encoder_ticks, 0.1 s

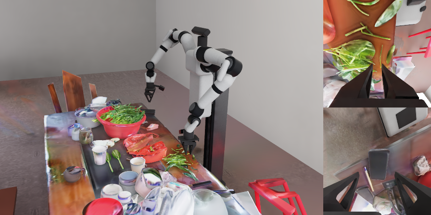R joints -67 91 -100 -100 -63 -35 -20, 198 -414 119, 0 -1 -100, 42 91 -1, 89. L joints -37 90 -81 -120 -16 20 -35, 218 346 50, 0 2 -100, -100 8 0, 22. Camera 845 1713 860, -31 -89 -34, -94 33 0
1283,3081,912,908,1332,1651,1824,89,1627,3075,1127,680,1862,2273,1650,22

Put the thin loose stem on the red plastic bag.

1283,3081,912,908,1332,1651,1824,90,1639,3077,1122,685,1860,2267,1658,22
